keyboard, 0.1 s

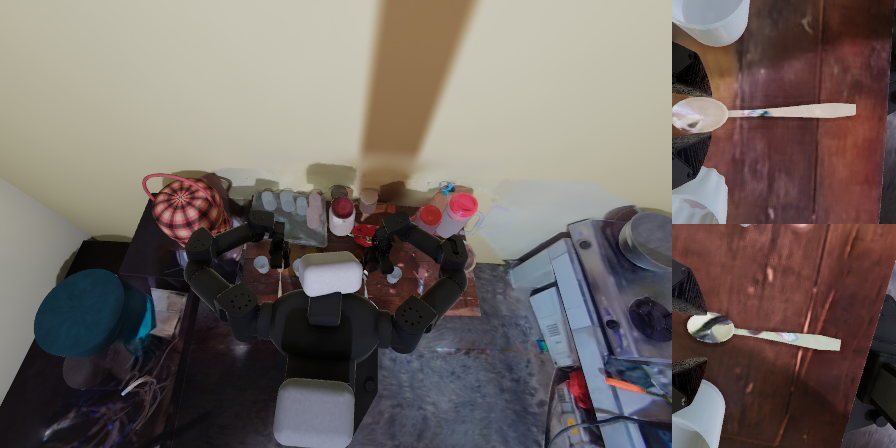R 160 1364 481, -20 95 -23, -96 -24 -16, 36. L -236 1374 502, -9 96 -25, -100 -10 -1, 30. Camera 1411, 2 88 47, 100 -2 0

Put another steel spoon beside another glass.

R> d1 r2 i1 q1 j1 z6 L> d1 f2 x4
